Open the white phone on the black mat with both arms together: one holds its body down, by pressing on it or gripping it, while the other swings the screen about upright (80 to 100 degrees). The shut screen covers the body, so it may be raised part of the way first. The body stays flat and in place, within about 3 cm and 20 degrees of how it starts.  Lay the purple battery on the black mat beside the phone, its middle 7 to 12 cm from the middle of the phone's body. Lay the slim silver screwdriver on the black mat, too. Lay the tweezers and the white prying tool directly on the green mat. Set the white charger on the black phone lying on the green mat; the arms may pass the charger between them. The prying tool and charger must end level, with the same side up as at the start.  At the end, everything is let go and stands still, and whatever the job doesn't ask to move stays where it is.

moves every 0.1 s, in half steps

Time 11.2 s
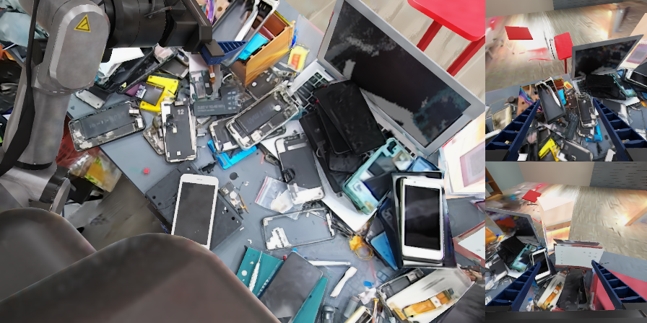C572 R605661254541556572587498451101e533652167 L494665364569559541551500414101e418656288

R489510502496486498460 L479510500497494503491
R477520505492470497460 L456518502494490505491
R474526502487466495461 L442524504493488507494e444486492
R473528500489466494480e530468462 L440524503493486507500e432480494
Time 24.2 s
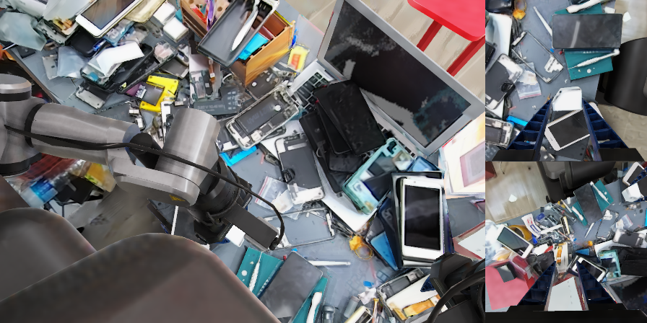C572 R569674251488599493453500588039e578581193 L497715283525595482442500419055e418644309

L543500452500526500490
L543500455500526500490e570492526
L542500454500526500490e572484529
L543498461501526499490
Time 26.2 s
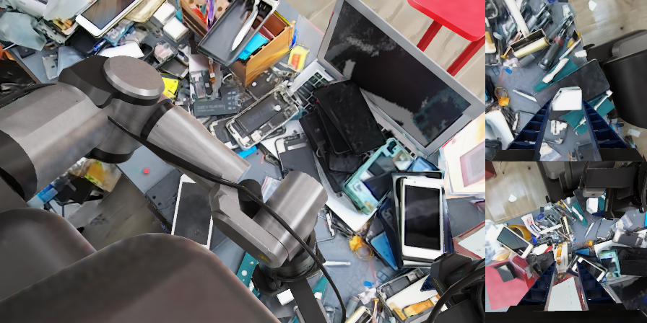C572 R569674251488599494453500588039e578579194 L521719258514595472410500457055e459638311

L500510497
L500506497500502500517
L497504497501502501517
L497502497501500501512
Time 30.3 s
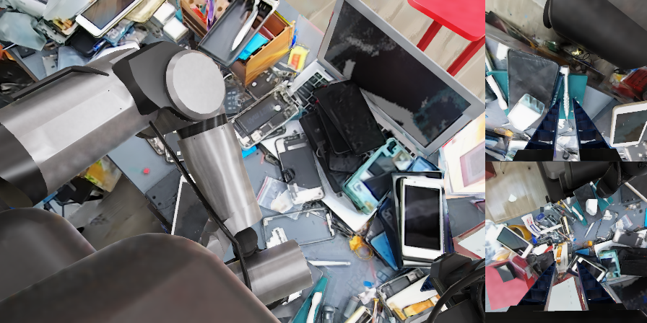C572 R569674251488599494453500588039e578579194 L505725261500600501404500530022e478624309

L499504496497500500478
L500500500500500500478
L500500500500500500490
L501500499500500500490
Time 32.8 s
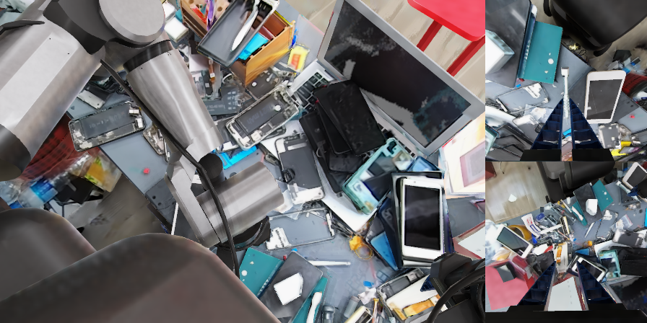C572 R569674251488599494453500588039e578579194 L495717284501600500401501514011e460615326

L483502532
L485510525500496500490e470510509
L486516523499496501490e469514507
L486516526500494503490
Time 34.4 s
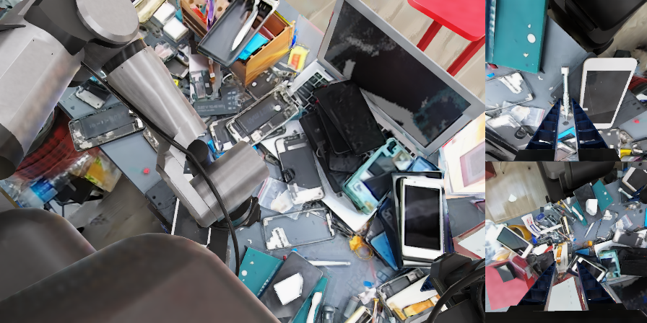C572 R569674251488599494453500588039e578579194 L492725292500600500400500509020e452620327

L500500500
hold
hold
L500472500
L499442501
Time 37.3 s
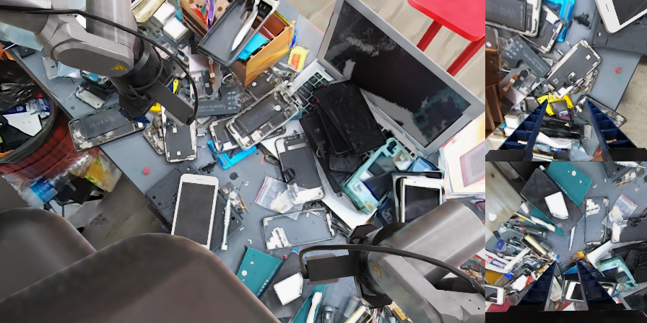C572 R548704266497600500487500599039e574598215 L456716348510599503443509419071e408598331

R480532508500508497500e491538511 L480500532500484500500
R483528505499506499500e490538507 L483498526499488499500
R481530509500508500500 L485498528500484497500
R481532509499508499500 L480498534501482499500
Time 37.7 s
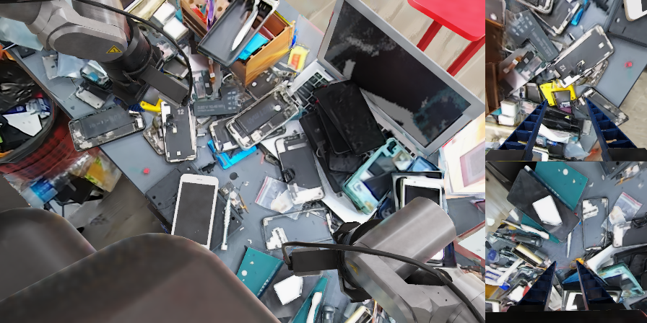C572 R545710268498600500492500600039e571604218 L452716354511599504452509413071e407597331

R490520504 L491500519499492499500
R491516502500504500500 L492500518501494499500
R494516503501504499500 L491500517501492499500
R491518502500504497500 L489498515500492500500
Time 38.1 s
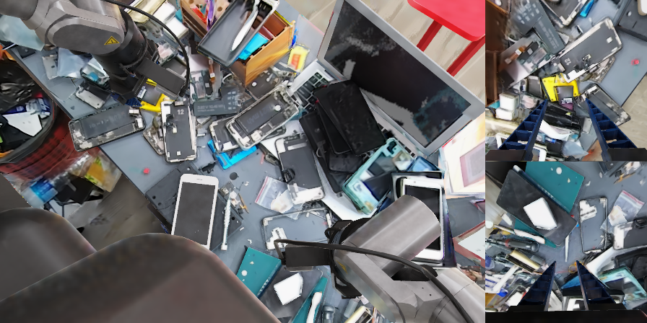C572 R543713269499600501495499600039e570607220 L450716358511599505457509410071e406597330

R493516501 L492498515499492499500
R496514501500504500500 L495498513499494499500
R497512500 L494500511501494499500
R496512501499504499500 L495500513501494499500
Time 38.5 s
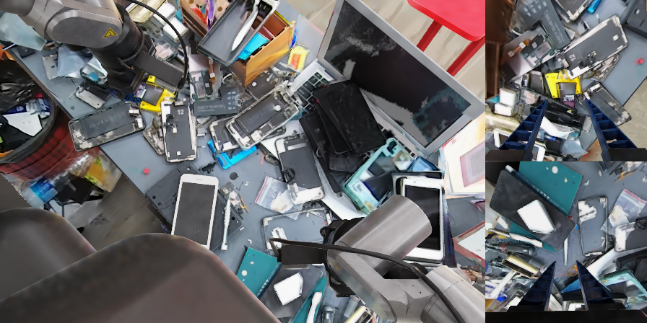C572 R542716270500600501498499600039e568609221 L448716360512599505461509408071e406597330

R494512503e493520501 L494500511
R497508500e496516496 L497498508
R497504500
hold
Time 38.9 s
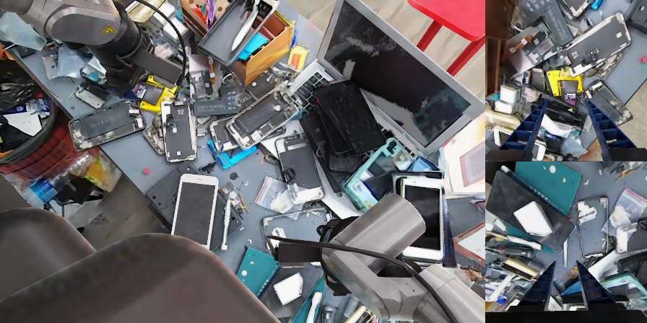C572 R541717270500600500498500600039e568611221 L448716361512599505462509408071e406597330

hold
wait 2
R500512497500502500477 L499512499500500500483
R500526497500502500477 L497524497500504500483
R499532496500502500487 L497530494500506500490
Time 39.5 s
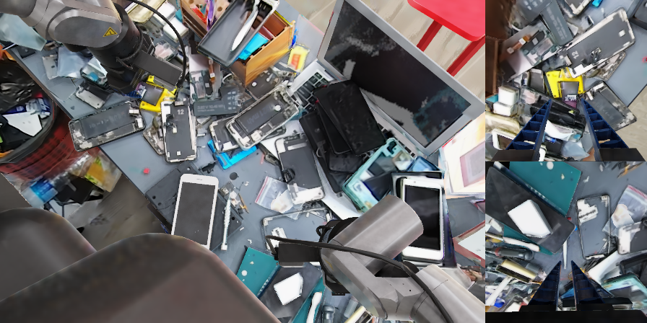C572 R542720270501600500499500600018e567613222 L448718361512599505461510409056e407599330

R499532496 L495532494499506501500
R497534497 L497536494
R499538499 L502540496
R499532496 L503532497
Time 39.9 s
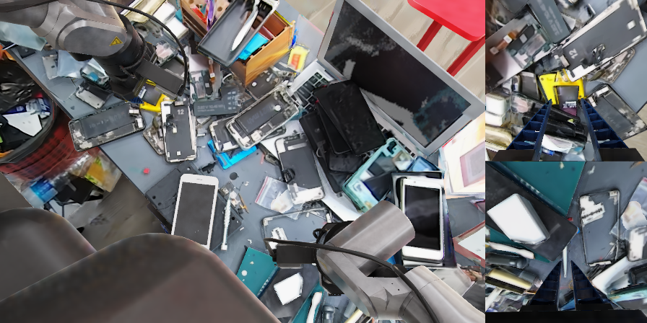C572 R541726270501600500500500600018e565617222 L448724361512599505458509410055e409604330

R500522497e493522493 L501524499
R500514497e496518493 L501516499
R499508499 L500512497
R499504499499502501483 L499506499500500500470
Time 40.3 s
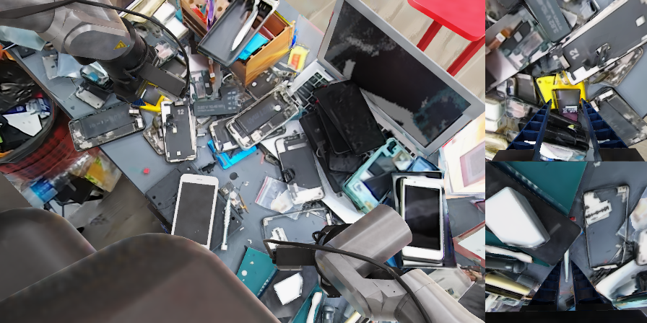C572 R542729269501600500500500600018e564620221 L448728361512599505458509410055e410607330

R499502501500502500483 L497504497500500500470
R499500501500500500494 L497504494500500500482
R499500499500500500494 L496502496500500500484
R499500499500500500494 L496502496499500501484
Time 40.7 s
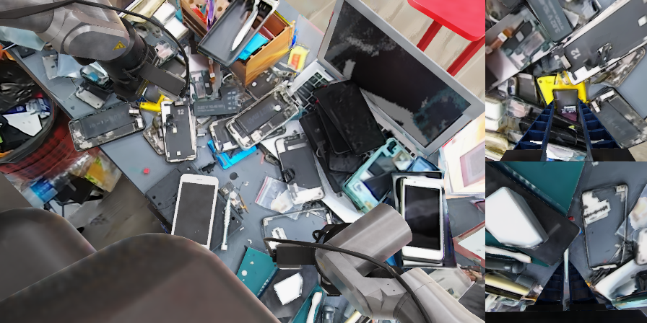C572 R542729269501600500500500600007e564620221 L448728361513599505459510409042e410607330

L497504494499500501484
L499502496
R500498500 L500500497
R515496505 L502482496
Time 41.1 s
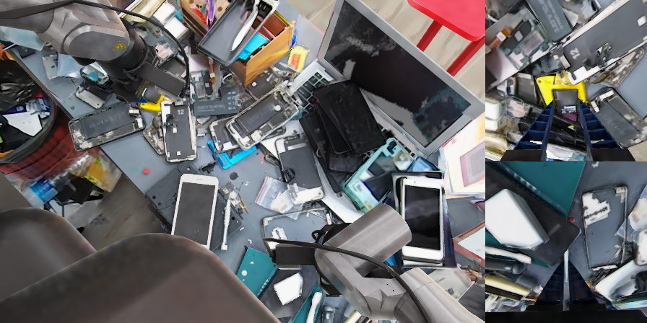C572 R541729269500600500500500600007e564620221 L448728361512599505459510409042e410607330

R531492510 L506466495
R545492516 L511452503
R549494521 L511450506
R536482516 L510468508
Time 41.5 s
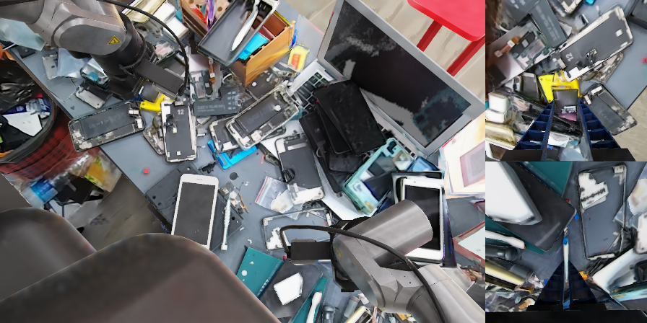C572 R548728271500600499500501600007e564619221 L448720359511599504459508409042e408601331

R524472511 L508486509
R512470510 L505494506
R507474507 L505496506
R504478504 L505496506
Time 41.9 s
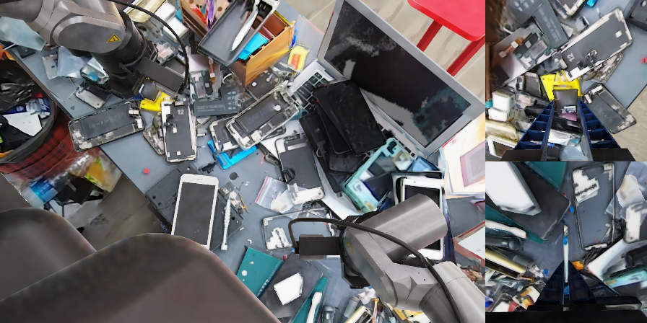C572 R551723272500600500500500600007e566616221 L449720359512599504459509409042e408600331

R503482503 L505496506
R503484503 L504498504
R503484503 L501498501
R503484503
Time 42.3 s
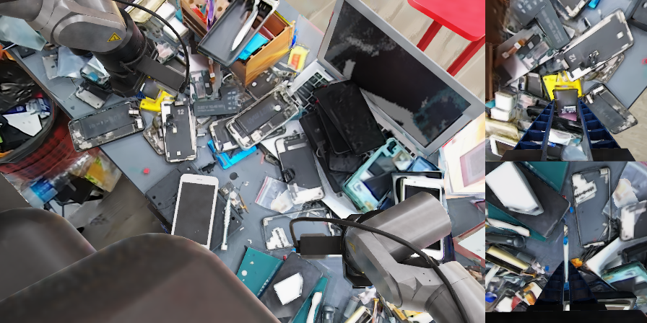C572 R551720272500600500500500600007e567614220 L449719360512599505459509409042e408600331

R503484503e506498492
R500490503e503502492
R499496501
hold
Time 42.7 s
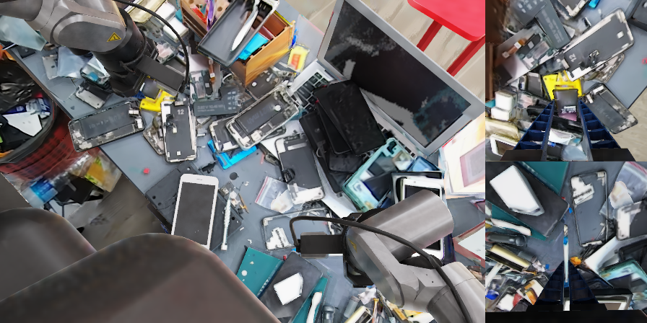C572 R551719273501600500500500600007e567614220 L449719360512599505459509409042e408600331

hold
hold
L502490485493510504490
L503480470487518509490
L510480461490524507490
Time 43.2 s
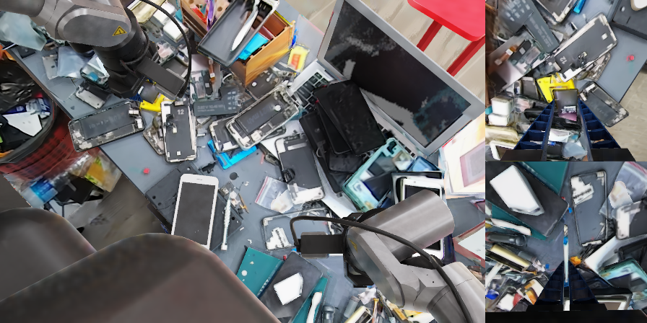C572 R551719273501600500500500600007e567614220 L449717357508600499453503412042e408599331

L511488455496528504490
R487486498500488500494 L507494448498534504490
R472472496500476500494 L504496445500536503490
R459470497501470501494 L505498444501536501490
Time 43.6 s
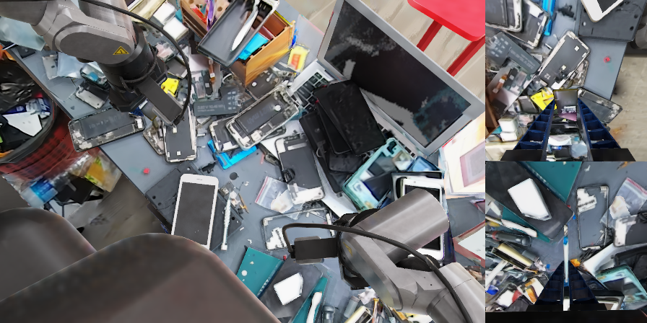C572 R547715272500600500490500599003e568612220 L451715346505600496431501428042e408597331

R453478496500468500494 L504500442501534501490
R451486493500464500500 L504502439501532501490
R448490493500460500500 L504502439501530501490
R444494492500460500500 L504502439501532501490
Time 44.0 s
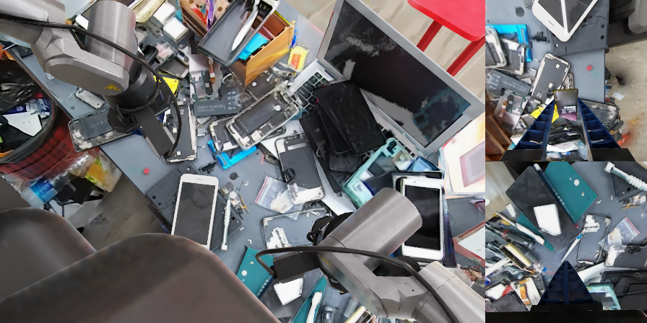C572 R539713271500600500468500595000e568611221 L453715336504600497418502443042e407596331

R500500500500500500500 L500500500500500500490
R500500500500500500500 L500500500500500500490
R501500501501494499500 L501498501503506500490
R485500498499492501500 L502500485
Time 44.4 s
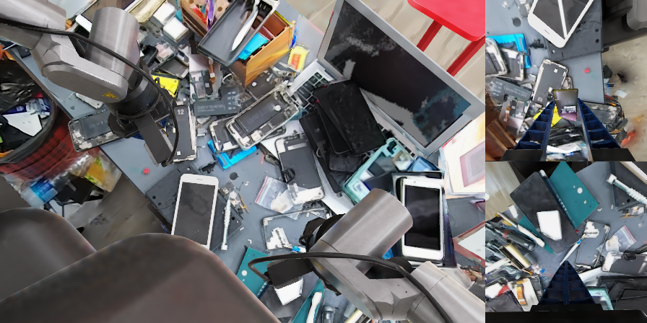C572 R536712270500600500461500592000e567611222 L454715333504600498414503448042e407596331

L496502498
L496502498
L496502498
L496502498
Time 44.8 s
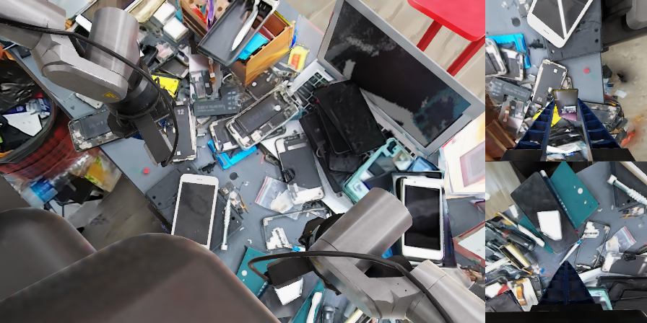C572 R536712270500600500461500592000e567611222 L453715333504600498414502448042e407596331

hold
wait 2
R503504503500516500540
R504506504500530500540
R503508506500534500530
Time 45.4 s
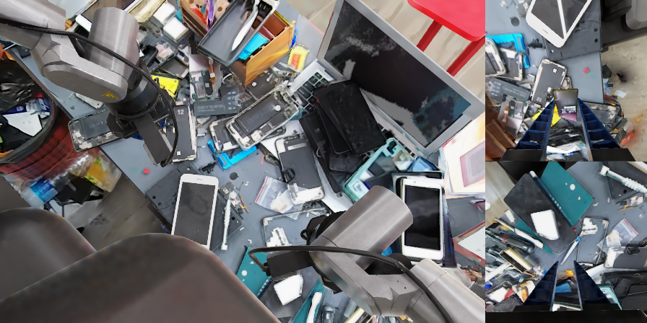C572 R536713271500600500474501597034e567611223 L453715333504600497414502448042e407596331

R503510506500536500510
R504510507500536500500
R504510507500536500500
R502510509501536501500
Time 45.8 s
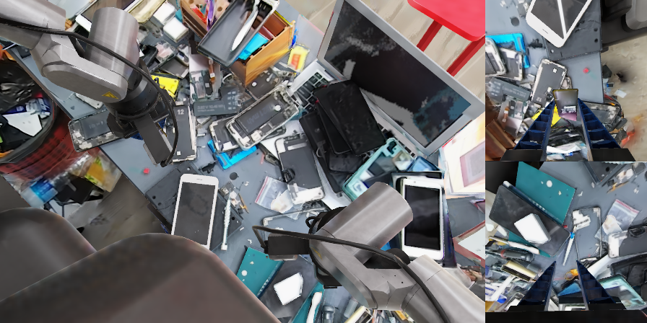C572 R537715273500600499501501600039e566614223 L453715333504600497414502448042e407596331

R503510506501536501500
R503510506500534500500
R503508506500534500500
R501504504500520500500e495516494
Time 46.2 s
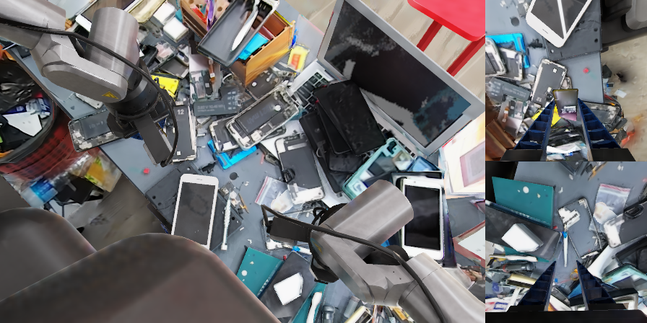C572 R538716274500600500524500597039e565616223 L453715333504600497414502448042e407596331

Re497512494
R496502501
R497502500
hold
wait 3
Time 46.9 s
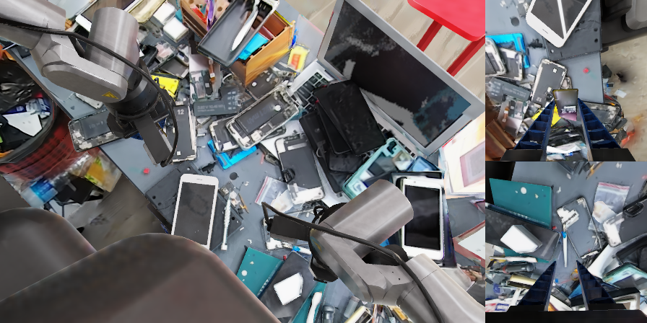C572 R538717274500600500525500597039e564618222 L453715333504600497414502448042e407596331

R501512499500500500477
R504526496500500500477
R505532493500500500487
R505532493
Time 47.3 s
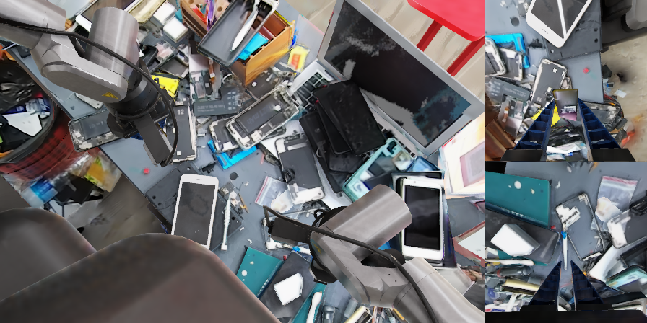C572 R539721274500600500526500597018e563620222 L453715333504600497414502448042e407596331

R502534496
R500538497
R500532497
R500522497
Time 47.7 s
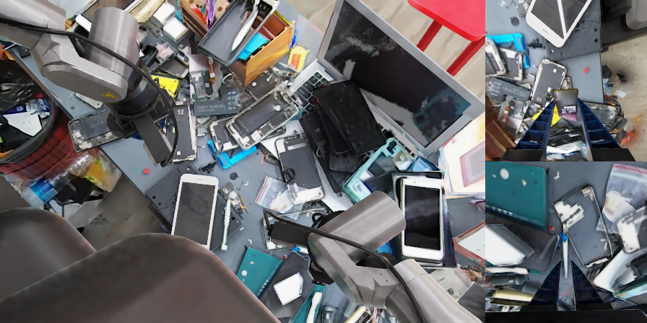C572 R539727273500600500526500597018e561623222 L453715333504600497414502448042e407596331

R501514499
R499510499
R500504497500498500483
R499502499500498500483
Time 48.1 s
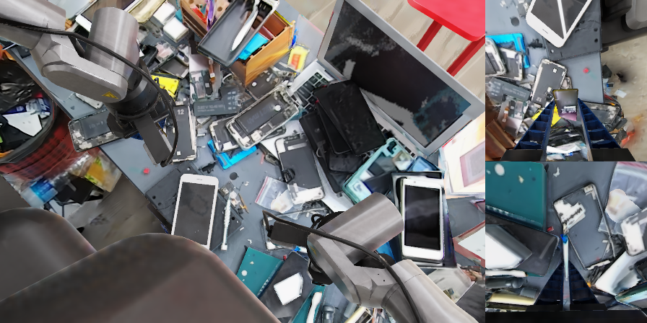C572 R539729273500600500525500597007e561624222 L453715333504600497414502448042e407596331

R500502500500500500494
R501502499500500500494
R501500499500500500494
hold
R500498500
R503478503
R507458507
R508446512
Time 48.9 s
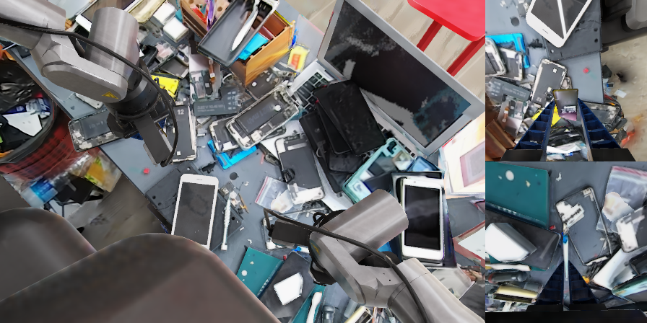C572 R539724273500600499525501597007e562622222 L453715333504600497414502448042e407596331

R507444510
R503466506
R503486506e502502496
hold
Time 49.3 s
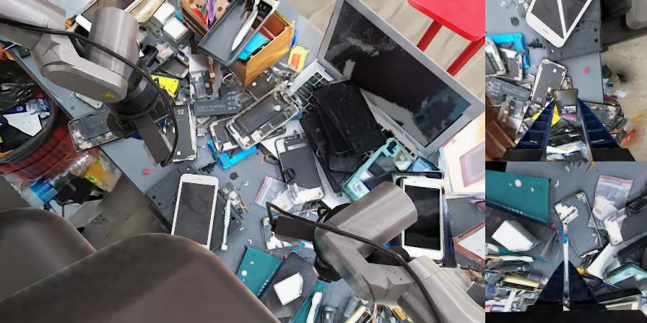C572 R540719274500600500525500597007e564619222 L453715333504600497414502448042e407596331

hold
hold
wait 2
R493490498500488500494
R486480497500476500494
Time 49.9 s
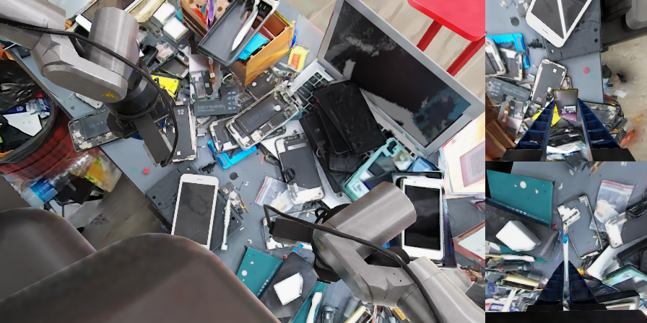C572 R539717274500600500519500598007e564619222 L453715333504600497414502448042e407596331

R475476496500470500494
R465476494500466500494
R464482493500464500494
R468488494500462500494
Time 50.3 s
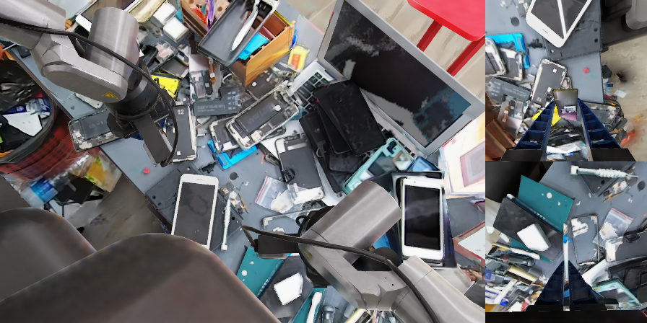C572 R532713273500600500495500600007e565616223 L453715333504600497414502448042e407596331

R471494494500462500494
R470494497500464500494
R469496496500464500494
R468496494500464500494
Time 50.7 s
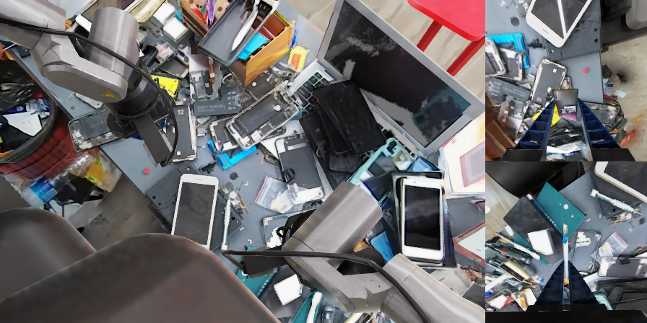C572 R526712271500600500468500595007e564615225 L453715333504600497414502448042e408597331

R466498493500464500494 L504500478501512501490
R465498494501462499494 L506500456501524501490
R462500494501462499494e488490525 L507502439501530501490
R461500493500462500494e486490526 L506502441501530501490
